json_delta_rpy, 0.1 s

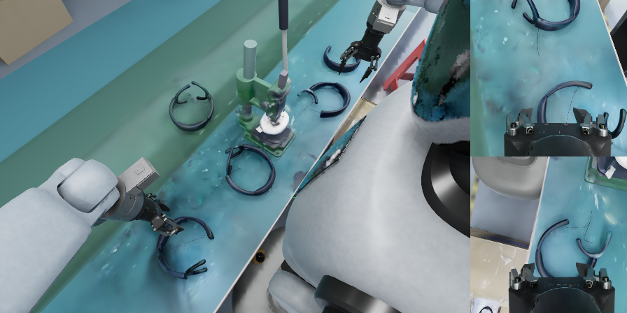R 193 -558 134, 3 8 -100, 98 20 5, 70. L 351 142 87, -16 -24 -96, -97 24 10, 69. Camera 104 196 753, 30 -39 -87, -80 -60 -1

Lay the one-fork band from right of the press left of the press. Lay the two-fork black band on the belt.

{"right": {"position": {"x": -4.0, "y": -4.0, "z": -3.9}, "rotation": {"roll": -1.5, "pitch": -0.1, "yaw": 1.7}, "grip": 0.68}, "left": {"position": {"x": -10.2, "y": -18.4, "z": -2.1}, "rotation": {"roll": -0.1, "pitch": -0.6, "yaw": -5.9}, "grip": 0.68}}
